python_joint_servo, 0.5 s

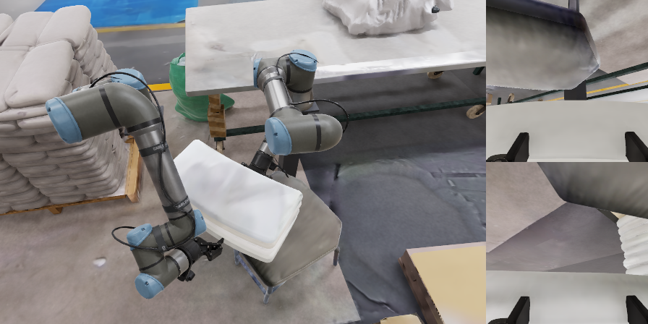R joints 87 -173 -140 96 56 -158, -372 -47 -116, -62 58 -53, -68 -74 -1, 88. L joints -252 -151 -80 -81 141 -320, -531 99 -114, 64 -59 -49, 68 74 0, 88. Camera -989 28 843, 63 -7 -78, -15 -99 -3
right.servo_j([1.512, -3.021, -2.444, 1.668, 0.973, -2.755])
right.gripper.move(0.088)
left.servo_j([-4.393, -2.635, -1.389, -1.418, 2.465, -5.581])
left.gripper.move(0.088)

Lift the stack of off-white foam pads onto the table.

right.servo_j([1.242, -2.990, -2.425, 1.737, 1.332, -3.013])
left.servo_j([-4.356, -2.662, -1.276, -1.607, 2.381, -5.713])
left.gripper.move(0.087)
